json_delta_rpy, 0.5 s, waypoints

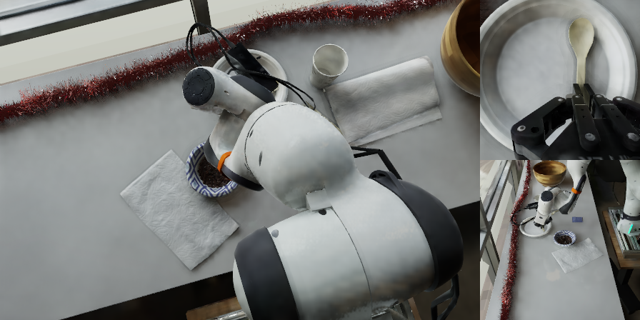R 596 -22 16, 15 -34 -93, -91 -41 0, 10. Camera 293 87 928, 17 -4 -98, -28 -96 -1

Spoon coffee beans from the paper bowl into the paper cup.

{"arm": {"position": {"x": -14.2, "y": 10.7, "z": 65.0}, "rotation": {"roll": 2.0, "pitch": 3.6, "yaw": 3.3}, "grip": 0.00}}
